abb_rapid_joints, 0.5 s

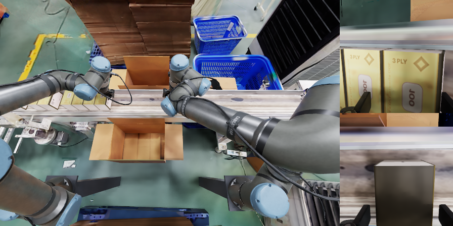R joints -44 -114 -99 -57 92 46, 509 -132 73, 0 0 -100, 0 -100 0, 88. L joints -103 -112 -105 -61 114 -15, 523 327 72, 0 40 -91, 0 -91 -40, 87. Camera 102 -91 816, 39 -1 -92, 0 -100 1
T_ROB_R: MoveAbsJ [-44.0,-114.2,-99.1,-57.0,91.7,45.6], vmax, fine, tool0;
T_ROB_R: g_MoveTo 87.6;
T_ROB_L: MoveAbsJ [-103.1,-112.1,-104.9,-60.6,113.8,-15.1], vmax, fine, tool0;
T_ROB_L: g_MoveTo 86.9;

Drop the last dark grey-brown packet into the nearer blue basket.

T_ROB_R: MoveAbsJ [-43.9,-115.4,-100.1,-54.8,91.7,45.6], vmax, fine, tool0;
T_ROB_R: g_MoveTo 47.6;
T_ROB_L: MoveAbsJ [-99.6,-110.5,-107.6,-57.8,114.2,-11.3], vmax, fine, tool0;
T_ROB_L: g_MoveTo 87.6;
